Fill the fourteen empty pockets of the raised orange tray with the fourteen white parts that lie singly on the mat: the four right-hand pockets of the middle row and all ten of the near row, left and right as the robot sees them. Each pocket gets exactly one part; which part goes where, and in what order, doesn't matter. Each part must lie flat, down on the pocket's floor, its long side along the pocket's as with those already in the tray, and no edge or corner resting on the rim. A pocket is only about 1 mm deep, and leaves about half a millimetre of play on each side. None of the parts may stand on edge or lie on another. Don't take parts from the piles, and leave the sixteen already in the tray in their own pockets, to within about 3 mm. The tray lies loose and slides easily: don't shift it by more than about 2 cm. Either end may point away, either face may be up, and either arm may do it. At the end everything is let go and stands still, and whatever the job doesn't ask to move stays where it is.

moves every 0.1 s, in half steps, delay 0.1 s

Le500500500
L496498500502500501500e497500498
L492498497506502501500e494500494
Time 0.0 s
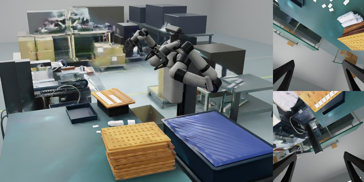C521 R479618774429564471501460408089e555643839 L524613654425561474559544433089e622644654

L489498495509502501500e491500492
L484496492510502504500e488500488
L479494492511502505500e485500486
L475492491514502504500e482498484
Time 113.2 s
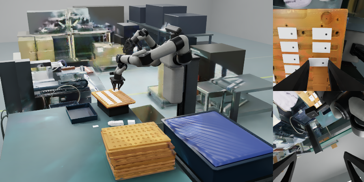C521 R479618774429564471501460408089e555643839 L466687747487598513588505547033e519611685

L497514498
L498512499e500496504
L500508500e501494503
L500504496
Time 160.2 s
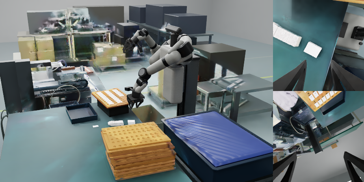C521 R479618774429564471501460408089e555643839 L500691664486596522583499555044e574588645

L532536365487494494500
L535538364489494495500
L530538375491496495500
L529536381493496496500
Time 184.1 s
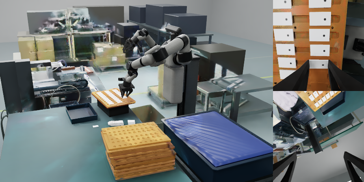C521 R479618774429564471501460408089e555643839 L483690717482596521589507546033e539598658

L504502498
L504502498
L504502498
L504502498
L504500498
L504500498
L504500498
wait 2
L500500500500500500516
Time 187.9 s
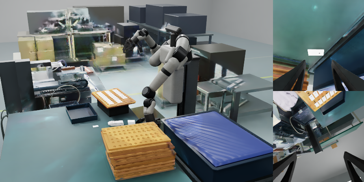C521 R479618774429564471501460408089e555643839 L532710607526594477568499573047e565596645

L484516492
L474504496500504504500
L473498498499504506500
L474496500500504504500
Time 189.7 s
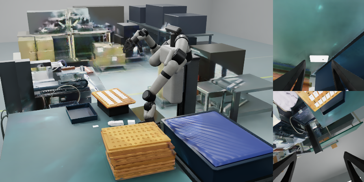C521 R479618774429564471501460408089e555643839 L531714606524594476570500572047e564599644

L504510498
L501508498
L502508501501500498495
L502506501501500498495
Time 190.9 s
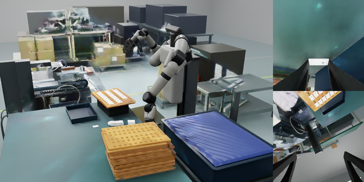C521 R479618774429564471501460408089e555643839 L531716605525594476569500572034e563600644

L495472509501500498495
L495462509501498498495
L500468504501498498495
L506480501499496497508
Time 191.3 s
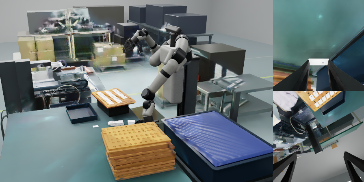C521 R479618774429564471501460408089e555643839 L528711608523595477571500570033e564597644

L514492500
L513498501
L513500501
L513500501
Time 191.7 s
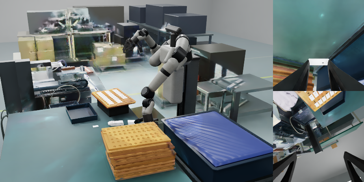C521 R479618774429564471501460408089e555643839 L527709608523594476571501571033e564596645

L513500501
L513500501
L509500501
L504500500
hold
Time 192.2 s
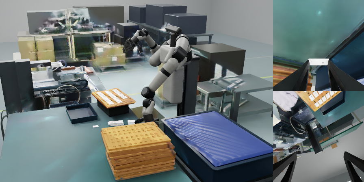C521 R479618774429564471501460408089e555643839 L529709608524594476570500571033e564596645

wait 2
L498490503
L494480506
L481462526
L473452547
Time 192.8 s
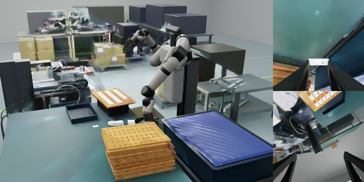C521 R479618774429564471501460408089e555643839 L528707609525594477570499572033e565594645

L456452583504506505500
L445456605505510508500
L440460620506514509500
L433460621506516513500
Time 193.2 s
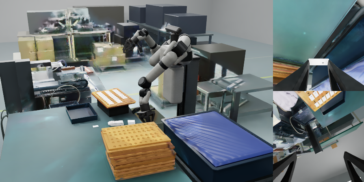C521 R479618774429564471501460408089e555643839 L523698627524595480571497570033e565588648

L432460622508518514500
L436462623508518514500
L437462621509518515500
L437464621509518515500
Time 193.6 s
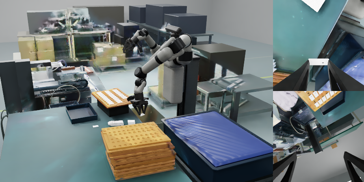C521 R479618774429564471501460408089e555643839 L511691652514598484578499562033e561584651

L439464622508518514500
L439466625509518512500
L440470628509516512500
L440476628509514512500
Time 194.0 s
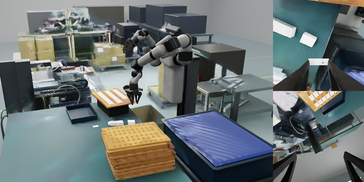C521 R479618774429564471501460408089e555643839 L500684676504599490585502553033e554583655

L448490623506514509500
L454498613506512506500
L458504594504506505500
L463508583
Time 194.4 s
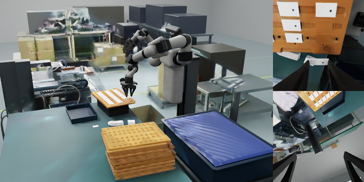C521 R479618774429564471501460408089e555643839 L490681699498600495588504547033e542587661

L471518562
L477524549
L486522527
L491518511
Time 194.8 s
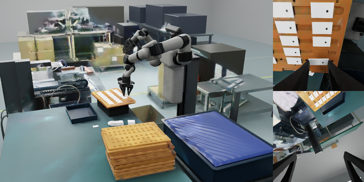C521 R479618774429564471501460408089e555643839 L486684710498600495589504546033e534593666

L492508505
L492504502
L493500503
L493500503
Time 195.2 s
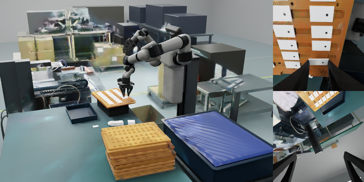C521 R479618774429564471501460408089e555643839 L486686711498600495588504546033e533595667

L493500503
L493500503
L496500502
L496500502
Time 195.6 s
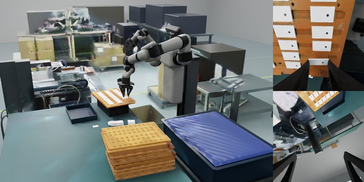C521 R479618774429564471501460408089e555643839 L485686711498600495588504546033e533595667

hold
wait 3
L498502499
L499508497
L501514498
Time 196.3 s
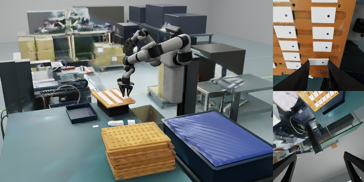C521 R479618774429564471501460408089e555643839 L485686711498600495588505547033e533595667

L501516498
L503516499
L504516498
L502514497
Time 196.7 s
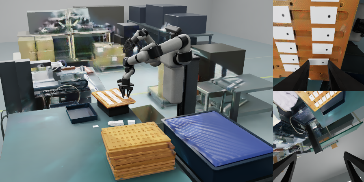C521 R479618774429564471501460408089e555643839 L485689711498600495588504547033e532597667

L503510495e501494503
L508508491e506490499
L513506487
L514504490
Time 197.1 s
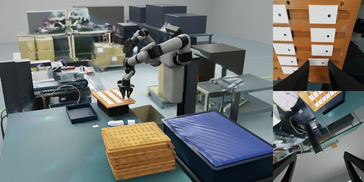C521 R479618774429564471501460408089e555643839 L485690711497600495588505546033e532596667

L514504492
L514504497
L515504498
L511504497
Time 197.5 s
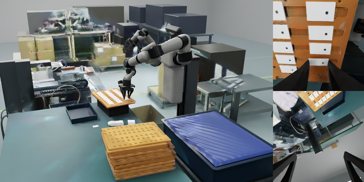C521 R479618774429564471501460408089e555643839 L487690710497600495588505547033e533596666

L507502497
L507502497
L507502497
L507504497
L507504497
L507502497
L507502497
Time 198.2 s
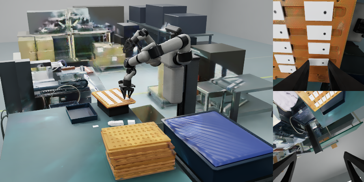C521 R479618774429564471501460408089e555643839 L487690710496600495588506546033e533596666

L504502498
L503502499
hold
L503502499500500500514
L500500500500500500512
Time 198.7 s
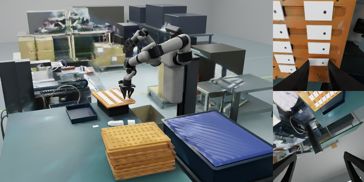C521 R479618774429564471501460408089e555643839 L487690710496600495588506546036e533596666

L497494501500500500506
L493488503
L492478502502500501495
L488468500501500503495
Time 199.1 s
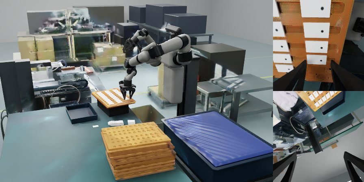C521 R479618774429564471501460408089e555643839 L488690710498600495589504546043e533595666

L464464475500500504495
L441466454501502506495
L412472422502502513495
L400478407502504515495
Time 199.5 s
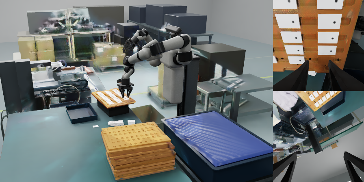C521 R479618774429564471501460408089e555643839 L483686704498600496589504545035e536591666

L397484396502506515495
L393484396503508518495
L394492394505508519495
L397500396505508519495
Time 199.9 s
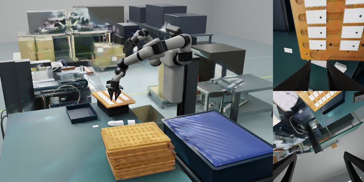C521 R479618774429564471501460408089e555643839 L462683683486599498590513541027e538590664

L406530404506508518495
L405546413506508518495
L423572434504508512495
L438584452505508510495
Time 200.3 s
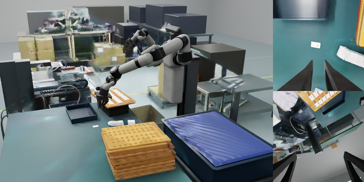C521 R479618774429564471501460408089e555643839 L444689660474596500589524537019e534600663

L449580473506506506500
L456572480505504503500
L465560495
L476554509
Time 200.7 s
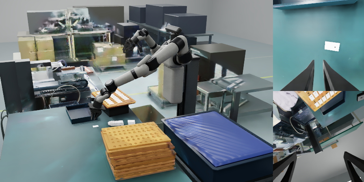C521 R479618774429564471501460408089e555643839 L434704650469595502589528536015e526616669

L486540519
L495532523
L497516512
hold
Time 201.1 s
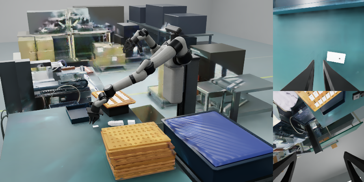C521 R479618774429564471501460408089e555643839 L431711653469595505590527534015e522622675

L501500494
L500498496
L499496497
L499496497
